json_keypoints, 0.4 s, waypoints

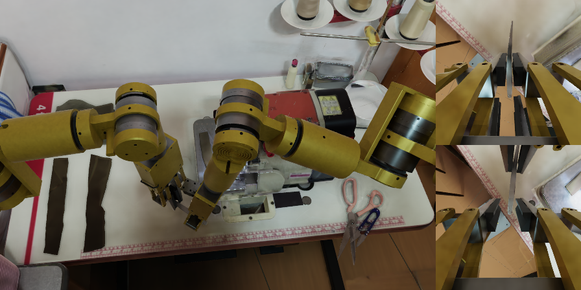R 322 59 146, 11 17 -98, 82 -57 0, 25. L 373 111 120, -4 -6 -100, 76 -65 1, 9. Camera 9 48 986, 50 -5 -86, -11 -99 0
{"right": {"points": [308.4, 38.5, 263.1, 303.6, 72.0, 145.9, 340.7, 46.5, 145.7]}, "left": {"points": [378.1, 118.4, 239.7, 384.0, 101.8, 120.1, 362.3, 120.6, 119.8]}}

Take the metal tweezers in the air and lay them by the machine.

{"right": {"points": [302.3, -56.0, 274.4, 302.0, -37.0, 155.5, 320.9, -43.4, 156.1]}, "left": {"points": [430.8, 120.8, 209.7, 428.3, 106.7, 90.1, 419.7, 124.8, 89.8]}}
